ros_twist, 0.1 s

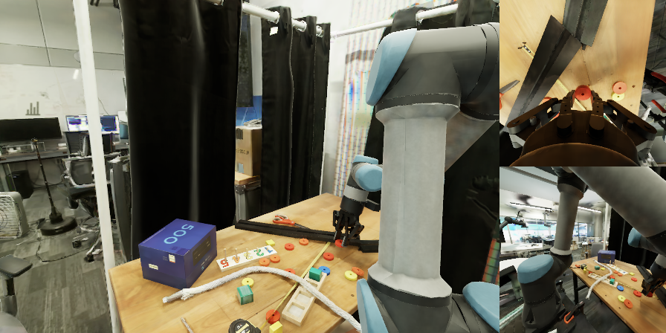R 398 -292 69, 11 24 -97, -90 43 0, 33. Camera 54 478 541, 70 -67 -25, -69 -72 -2

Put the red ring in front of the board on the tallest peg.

twist: {linear: {x: 0.203, y: 0.128, z: 0.017}, angular: {x: -0.06, y: 0.02, z: -0.16}}
gripper: {position: 0.023}
